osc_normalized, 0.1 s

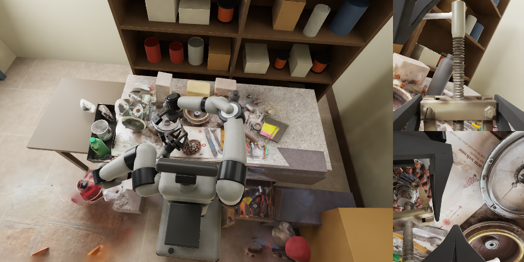R 391 115 187, -7 -10 -99, 78 61 -11, 0. L 349 67 147, 69 -62 36, -72 -54 44, 64. Camera -199 -32 1178, 48 2 -88, 7 -100 2

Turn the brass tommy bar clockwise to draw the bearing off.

[0.000, 0.000, 0.000, 0.000, 0.000, 0.000, 1.00, 0.000, 0.000, 0.000, 0.000, 0.000, 0.000, 0.49]
